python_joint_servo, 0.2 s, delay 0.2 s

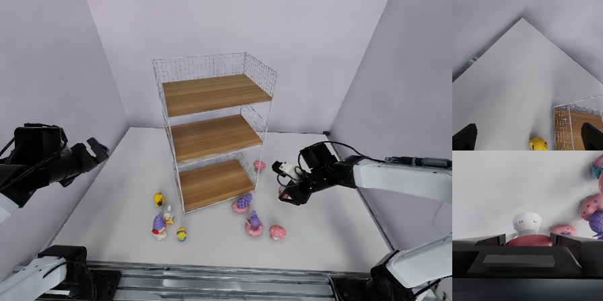R joints 31 83 48 -26 -12 -19, 273 -192 103, 30 43 -85, -81 58 0, 53. L joints -1 40 45 -40 -5 -39, 256 411 252, 82 9 -57, 40 -81 44, 97. Camera -162 16 672, 75 0 -66, 3 -100 2
right.servo_j([0.545, 1.440, 0.842, -0.447, -0.209, -0.338])
right.gripper.move(0.053)
left.servo_j([-0.013, 0.690, 0.784, -0.700, -0.079, -0.675])
left.gripper.move(0.097)

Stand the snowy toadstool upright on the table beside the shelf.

right.servo_j([0.383, 1.621, 0.969, -0.387, -0.317, -0.489])
right.gripper.move(0.012)
